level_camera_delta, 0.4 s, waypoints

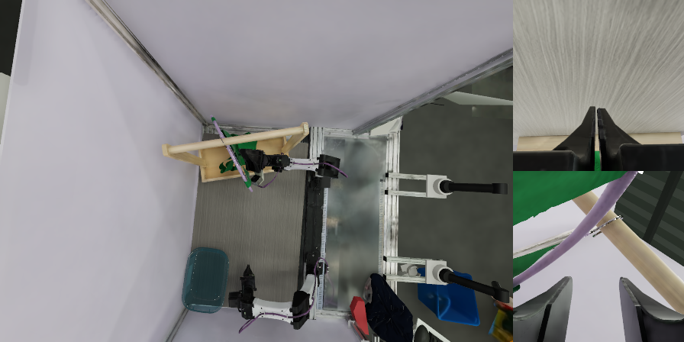R -53 797 127, -73 -68 -9, 68 -70 -23, 40. L -48 1147 -503, -1 97 24, -100 1 -6, 0. Camera 1258, 0 100 6, 100 0 0

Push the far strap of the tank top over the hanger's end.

R490519500498498493501 L500500500
